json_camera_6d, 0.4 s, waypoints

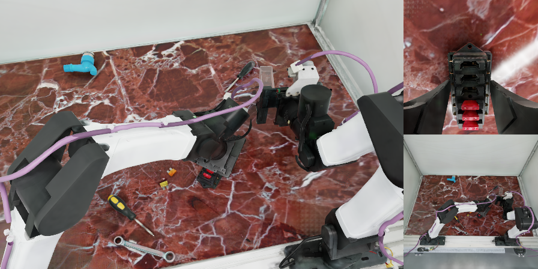R 193 -83 840, -19 -61 77, -98 11 -16, 90. L 34 73 805, 24 14 96, 88 39 -28, 53. Camera 724, 0 -56 -83
{"right": {"position": [0.193, -0.083, 0.840], "rotation": [-0.014, 0.783, 0.622, -0.982, 0.107, -0.157], "gripper": 0.090}, "left": {"position": [0.034, 0.073, 0.805], "rotation": [0.412, -0.910, 0.034, 0.880, 0.388, -0.276], "gripper": 0.053}}

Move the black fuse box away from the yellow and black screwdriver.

{"right": {"position": [0.193, -0.083, 0.840], "rotation": [-0.014, 0.782, 0.623, -0.982, 0.107, -0.157], "gripper": 0.090}, "left": {"position": [0.034, 0.075, 0.810], "rotation": [0.403, -0.915, 0.032, 0.887, 0.381, -0.259], "gripper": 0.011}}
